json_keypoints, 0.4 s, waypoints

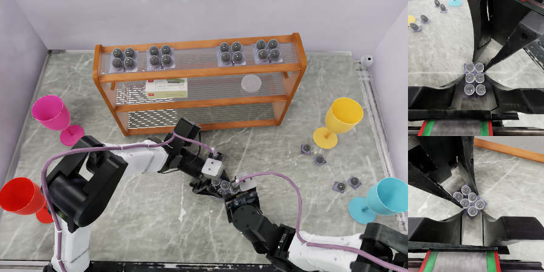R 218 -79 28, 81 35 -47, 40 -92 0, 36. L 246 -50 27, -37 -86 -35, -92 39 2, 50. Camera -4 -7 852, 44 1 -90, 2 -100 -1
{"right": {"points": [121.4, -121.4, 84.6, 207.1, -53.2, 28.1, 229.6, -104.6, 28.0]}, "left": {"points": [291.1, 53.1, 68.0, 214.2, -36.7, 27.4, 278.4, -63.8, 25.7]}}

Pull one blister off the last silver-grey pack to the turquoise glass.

{"right": {"points": [121.1, -118.8, 81.7, 207.0, -51.9, 24.2, 229.2, -102.6, 25.0]}, "left": {"points": [292.1, 52.4, 70.3, 217.6, -38.3, 29.3, 277.3, -63.6, 28.2]}}
